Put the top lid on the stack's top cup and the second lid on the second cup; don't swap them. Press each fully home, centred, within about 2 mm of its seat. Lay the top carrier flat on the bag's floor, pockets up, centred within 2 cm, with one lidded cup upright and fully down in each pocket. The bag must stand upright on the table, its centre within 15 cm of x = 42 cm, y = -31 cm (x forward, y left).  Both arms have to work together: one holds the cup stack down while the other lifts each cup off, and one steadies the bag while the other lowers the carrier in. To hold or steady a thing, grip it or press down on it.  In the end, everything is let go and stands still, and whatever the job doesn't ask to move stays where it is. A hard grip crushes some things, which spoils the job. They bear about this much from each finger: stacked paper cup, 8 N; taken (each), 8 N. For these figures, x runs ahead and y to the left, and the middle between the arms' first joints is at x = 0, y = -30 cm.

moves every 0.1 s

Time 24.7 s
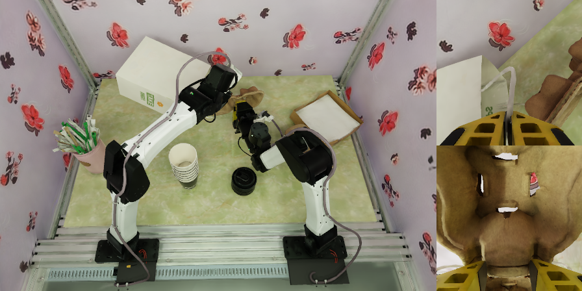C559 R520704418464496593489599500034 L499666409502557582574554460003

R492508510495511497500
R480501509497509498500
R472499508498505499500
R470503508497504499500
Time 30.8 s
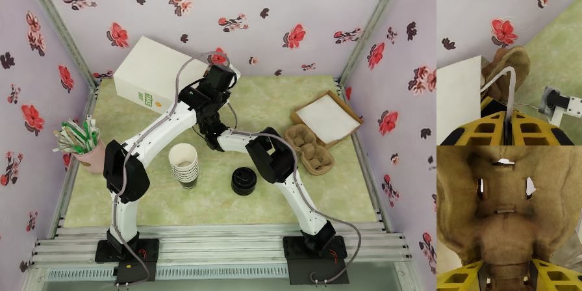C559 R483697433474496596488599501034 L497666409500557582574555461003

R482494496501497499500 L503499499
R484494497501497499500 L503499499
R486494498 L503498500
R488494499 L502498500
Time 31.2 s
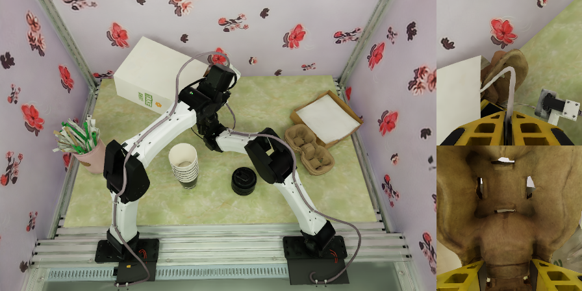C559 R481696433473496596488599501034 L498667409501557582574555461003

R489494499 L502498500
R489494499 L502498500
R490495498 L502498500
R493496498 L501498500
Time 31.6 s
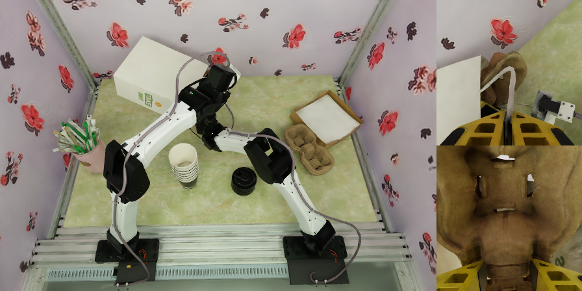C559 R480696433473496596488599501034 L498667409501557582574555461003

R496496498 L501498500
R496497498
R496498498
R497498498
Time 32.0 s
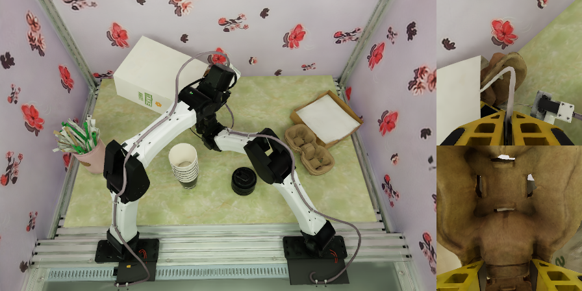C559 R480695433473496596489599501034 L498666409501557582574555461003

R497499498
R497499498
R497499499
R498499499
R498499499
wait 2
R494498497501497500500
R490496496501495501500
R486494493502492501500
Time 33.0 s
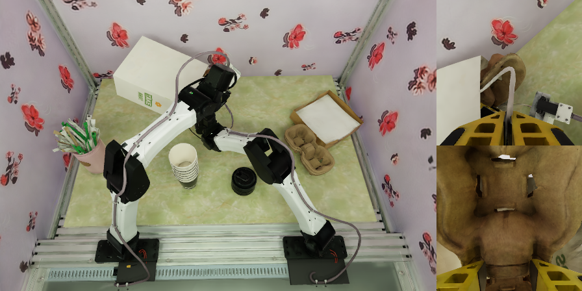C559 R479695433472496596489599502034 L497666409500557582574555461003

R482493491503489502500
R482492490504487502500
R482492489504485503500
R483492489505485503500 L503500500
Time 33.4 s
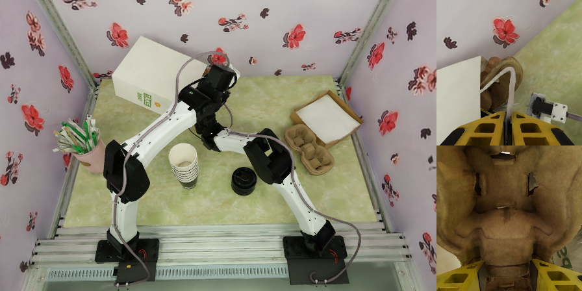C559 R475695432464494593489599502034 L497666409499557582574556462003

R487493489505485503500 L503500500
R492494490505486503500 L502501500
R497497491505487503500
R503498493504489503500 L498501501
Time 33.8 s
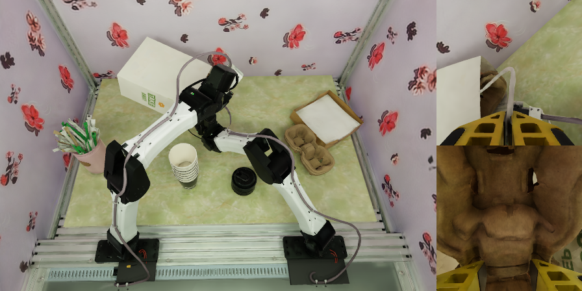C559 R469694429450492586488599503034 L500666408504558582574553458003

R509498496503491503500 L493500503
R514497499503492503500 L490499504501497501498
R516497500503492503500 L491499504501497501498
R518497501502492502500 L492499503501498502498
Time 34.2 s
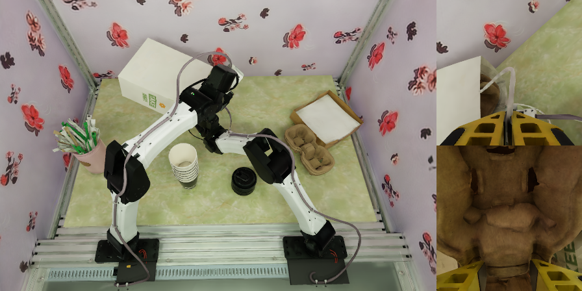C559 R466695427441489580487599505034 L500666408505558581574553458003

R520497502502492502500 L493499503501498502498
R521497502501492501500 L494499502
R522497502500493501500 L495499502
R522498503500493501500 L495499502
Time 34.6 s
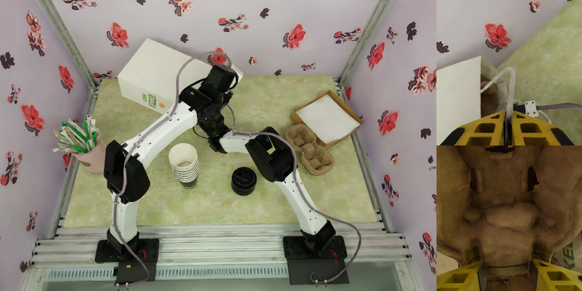C559 R466695426433487573487599506034 L500666408504558582574553459003

R522498503500493501500 L495500501
R523498504500493501500 L496500501
R524499504499494501500 L497500500
R524500504499493500500 L497501499
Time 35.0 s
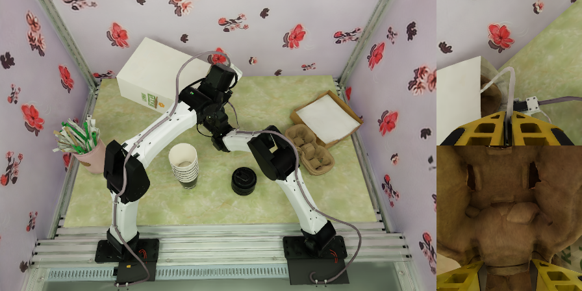C559 R466694425426485566486599507034 L499666409503557582575553460003

R524501505499493500500 L498502498
R524502506498493500500 L499502498
R522502505498494500500 L499502498
R521503505498494500500 L500502498
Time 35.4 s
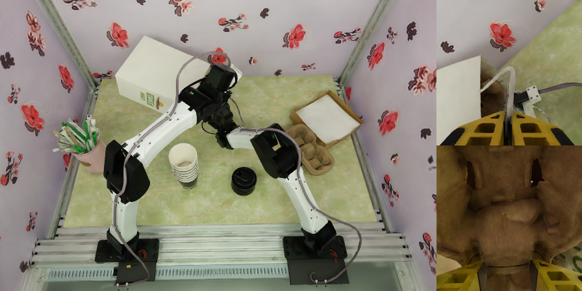C559 R467694425420485558486599507034 L499666409502556582574555461003

R520503505498494500500 L501502498
R519504506497493500500 L501502498
R517506506497493499500 L501501499
R516506506497493499500 L502501499
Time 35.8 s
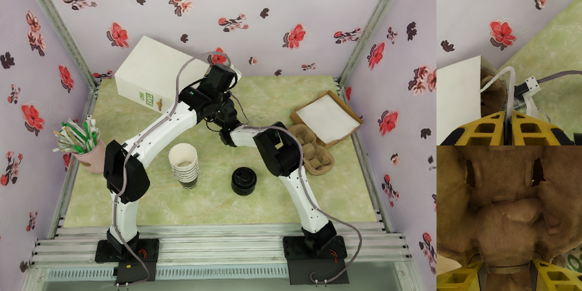C559 R468694425415486551487599507034 L498666409501557582573555460003

R514506507497493498500 L502500499
R512506507496493498500 L502500499
R511506508496493497500 L502500500
R510506508497493497500 L502500500
